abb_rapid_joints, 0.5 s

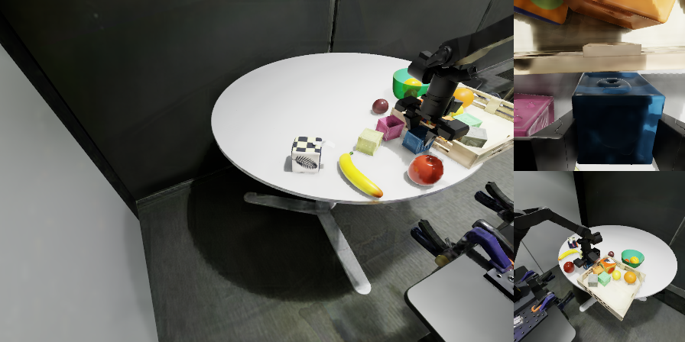R joints -12 129 88 -50 -1 79, 401 -86 37, 0 1 -100, -100 3 0, 41. Camera 42 543 527, 68 -22 -70, -41 -91 -10
MoveAbsJ [-12.4,128.7,88.5,-49.9,-0.6,79.0], vmax, fine, tool0;
g_MoveTo 41.5;

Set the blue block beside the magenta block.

MoveAbsJ [-10.3,126.5,96.1,-60.0,0.4,53.8], vmax, fine, tool0;
g_MoveTo 0.0;
